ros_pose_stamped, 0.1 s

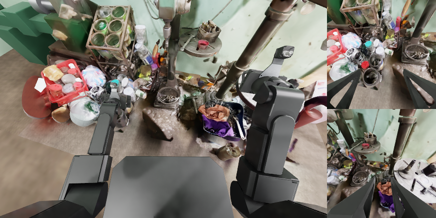R 537 -293 644, 91 -19 -38, -20 -98 0, 36. L 599 282 413, 82 11 -56, 4 -99 -15, 99. Base. Camera 220 25 935, 50 0 -87, 1 -100 0
right_pose: {position: {x: 0.5368, y: -0.2934, z: 0.6441}, orientation: {x: 0.827, y: -0.082, z: 0.553, w: 0.058}}
right_gripper: {position: 0.0360}
left_pose: {position: {x: 0.5994, y: 0.2823, z: 0.4132}, orientation: {x: -0.882, y: 0.017, z: -0.466, w: 0.074}}
left_gripper: {position: 0.0989}
base: {forward: 0.0000, left: 0.0000, turn_left: 0.000}

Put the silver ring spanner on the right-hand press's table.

right_pose: {position: {x: 0.5367, y: -0.2933, z: 0.6440}, orientation: {x: 0.827, y: -0.082, z: 0.553, w: 0.058}}
right_gripper: {position: 0.0357}
left_pose: {position: {x: 0.5994, y: 0.2823, z: 0.4135}, orientation: {x: -0.882, y: 0.017, z: -0.466, w: 0.074}}
base: {forward: 0.0104, left: -0.0008, turn_left: 0.008}
